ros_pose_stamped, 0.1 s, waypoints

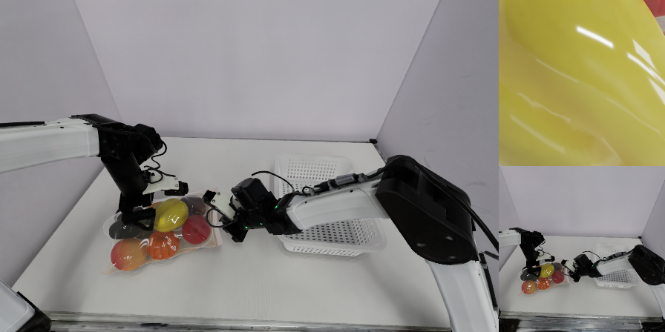R 306 80 32, 37 64 -67, -91 39 -14, 0. L 272 262 112, 2 -6 -100, -95 -31 0, 92. Camera -89 6 591, 76 0 -66, 2 -100 1
right_pose: {position: {x: 0.3064, y: 0.0799, z: 0.0325}, orientation: {x: -0.526, y: 0.748, z: 0.168, w: 0.369}}
right_gripper: {position: 0.0000}
left_pose: {position: {x: 0.2724, y: 0.2622, z: 0.1117}, orientation: {x: 0.810, y: -0.585, z: 0.026, w: 0.021}}
left_gripper: {position: 0.0915}

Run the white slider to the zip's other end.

right_pose: {position: {x: 0.2435, y: 0.0733, z: 0.0637}, orientation: {x: -0.543, y: 0.722, z: 0.195, w: 0.382}}
left_pose: {position: {x: 0.2681, y: 0.2678, z: 0.0982}, orientation: {x: 0.808, y: -0.589, z: -0.003, w: 0.002}}
left_gripper: {position: 0.0753}
